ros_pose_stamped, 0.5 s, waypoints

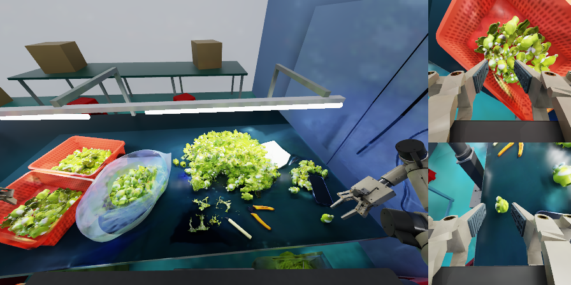R 366 -528 76, -25 67 -70, 96 7 -28, 42. L 363 784 168, 12 23 -96, 53 -84 -14, 42. Base. Head 0 41. Camera 121 0 679, 75 -1 -66, -1 -100 0
right_pose: {position: {x: 0.3657, y: -0.5279, z: 0.0756}, orientation: {x: -0.663, y: -0.640, z: -0.153, w: 0.357}}
right_gripper: {position: 0.0420}
left_pose: {position: {x: 0.3634, y: 0.7835, z: 0.1679}, orientation: {x: -0.954, y: -0.268, z: -0.090, w: 0.097}}
left_gripper: {position: 0.0424}
base: {forward: 0.0000, left: 0.0000, turn_left: 0.000}
head: {pan: 0.000, tilt: 0.719}

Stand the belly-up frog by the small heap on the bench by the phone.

right_pose: {position: {x: 0.3723, y: -0.5735, z: 0.1099}, orientation: {x: -0.454, y: -0.846, z: -0.171, w: 0.221}}
right_gripper: {position: 0.0427}
left_gripper: {position: 0.0430}
